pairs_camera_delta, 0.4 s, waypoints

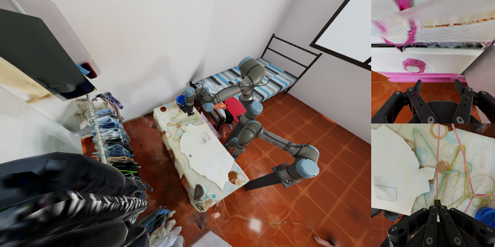R 33 -83 1193, -1 55 84, -65 -64 41, 4. L 406 405 1561, -63 67 39, -47 -73 49, 88. Camera 1715, 1 -56 -83

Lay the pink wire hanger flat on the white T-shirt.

R: position x=+93 y=+89 z=-54 rotation rx=+0.9 ry=-15.4 rz=-22.5 grip=-4 | L: position x=+0 y=+0 z=+0 rotation rx=-0.1 ry=+0.0 rz=+0.0
